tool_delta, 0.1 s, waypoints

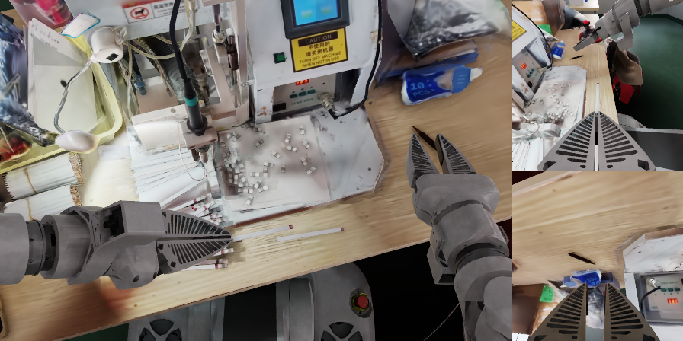R 259 738 305, 1 55 84, -100 0 2, 30. L -48 714 153, 74 65 17, 23 0 -97, 1. Camera 798, 0 94 33, 100 0 0

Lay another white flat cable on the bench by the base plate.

R500500500500500500502 L504502539502501499499
